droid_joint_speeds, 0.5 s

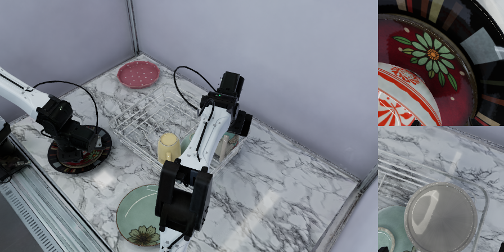R joints 22 127 124 -53 0 0, 520 -183 189, 53 22 -82, 39 -92 0, 93. L joints -64 103 69 -65 -12 -30, 156 168 60, 12 23 -96, -55 -80 -26, 41. Camera -30 -529 865, 50 46 -73, 68 -73 0

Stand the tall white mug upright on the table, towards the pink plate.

[0.00, 0.17, 0.13, 0.04, 0.01, -0.01, 0.00, -0.03, -0.02, 0.18, -0.21, 0.00, -0.03, 0.55]
